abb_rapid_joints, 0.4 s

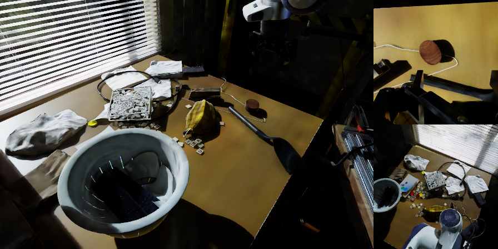R joints -54 -5 21 -139 -14 133 -82, 377 -283 206, -13 -15 -98, -87 49 4, 88. Camera 479 465 545, 17 -74 -65, -97 -24 2
MoveAbsJ [-53.7,-4.6,21.4,-139.0,-14.0,133.0,-82.3], vmax, fine, tool0;
g_MoveTo 88.0;

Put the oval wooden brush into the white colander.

MoveAbsJ [-68.7,9.2,30.9,-136.1,-14.9,143.2,-107.1], vmax, fine, tool0;
